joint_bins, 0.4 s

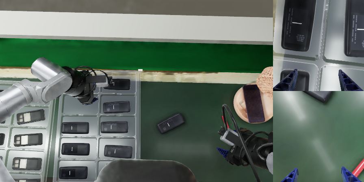R joints 27 -62 -11 -125 -80 62 -143, 216 -314 113, 23 44 -87, 88 -47 0, 57. L joints -61 55 -75 -80 -87 -47 -40, 403 155 47, 5 -39 -92, -99 -12 0, 57. Camera 154 -9 1125, 23 1 -97, 2 -100 0

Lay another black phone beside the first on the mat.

128 128 128 128 128 128 128 140 129 125 137 165 151 111 179 140
